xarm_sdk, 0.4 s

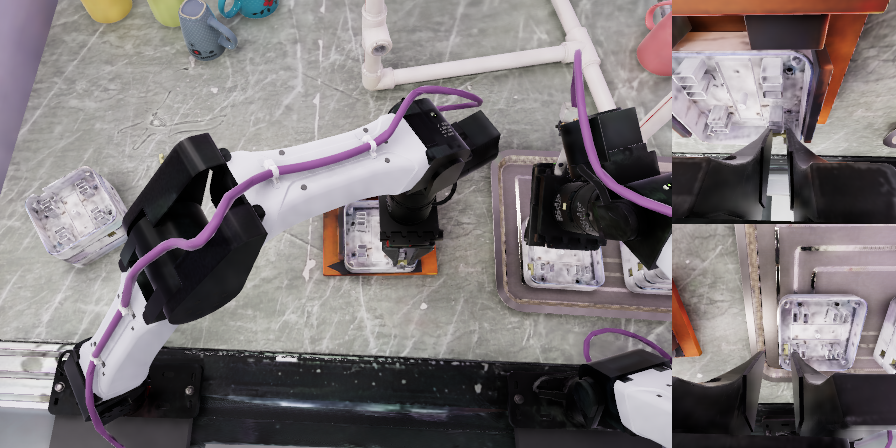R 214 -251 82, 39 -1 -92, -5 -100 -1, 30. L 192 -68 38, -4 0 -100, 2 -100 0, 16. Camera -2 7 706, 34 3 -94, 3 -100 -2
right.set_servo_cartesian([213.6, -251.2, 82.4, -179.5, -23.0, -3.0])
right.set_gripper_position(301)
left.set_servo_cartesian([192.3, -67.6, 38.5, 179.8, 2.2, 1.4])
left.set_gripper_position(158)

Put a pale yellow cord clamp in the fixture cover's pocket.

right.set_servo_cartesian([213.5, -251.2, 82.4, -179.5, -23.0, -3.0])
left.set_servo_cartesian([190.4, -66.1, 36.3, 180.0, 2.3, 1.4])
left.set_gripper_position(110)
